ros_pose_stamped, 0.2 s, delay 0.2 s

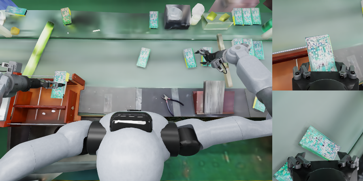R 529 -460 81, 42 26 -87, 60 63 48, 89. L 276 441 225, 28 -28 -92, -24 -95 22, 71. Camera 59 -9 934, 25 0 -97, 1 -100 0
right_pose: {position: {x: 0.5294, y: -0.4596, z: 0.0810}, orientation: {x: 0.374, y: 0.892, z: 0.208, w: 0.149}}
right_gripper: {position: 0.0893}
left_pose: {position: {x: 0.2758, y: 0.4410, z: 0.2252}, orientation: {x: 0.974, y: -0.104, z: 0.156, w: 0.128}}
left_gripper: {position: 0.0709}

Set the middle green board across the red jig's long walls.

right_pose: {position: {x: 0.5274, y: -0.4521, z: 0.0755}, orientation: {x: 0.241, y: 0.949, z: 0.164, w: 0.120}}
right_gripper: {position: 0.0898}
left_pose: {position: {x: 0.2531, y: 0.4853, z: 0.2172}, orientation: {x: 0.977, y: -0.095, z: 0.144, w: 0.126}}
left_gripper: {position: 0.0545}
